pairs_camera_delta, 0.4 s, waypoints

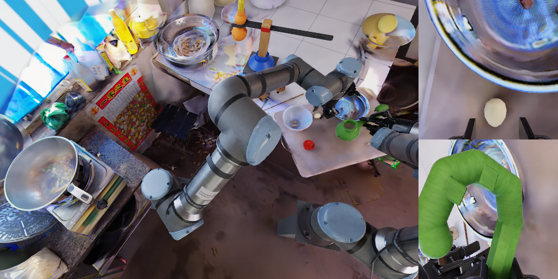R 644 -74 885, -43 -29 86, 27 86 42, 24. L 521 -125 1007, 13 40 91, 48 78 -41, 45. Camera 973, -11 -41 -91

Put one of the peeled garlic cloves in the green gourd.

R: position x=+0 y=+0 z=+0 rotation rx=+0.1 ry=-0.2 rz=+0.2 grip=-24 | L: position x=+9 y=+6 z=+23 rotation rx=+0.4 ry=+1.3 rz=+2.8 grip=-1
